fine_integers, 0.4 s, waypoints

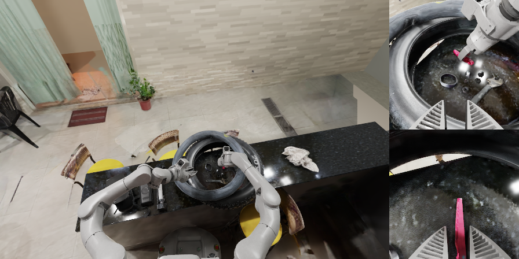R 708 -273 29, 47 -3 -88, -8 -100 0, 27. L 549 -49 200, 49 -53 -70, -74 -68 -1, 26. Camera -57 -53 1269, 67 -1 -75, -2 -100 -1
70826,-27338,2948,30303,-1182,7523,2689,54916,-4949,20014,24163,-10641,10251,2636

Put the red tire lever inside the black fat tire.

69521,-27162,6404,30303,-1182,7523,2892,54930,-4928,19997,24172,-10647,10248,2740
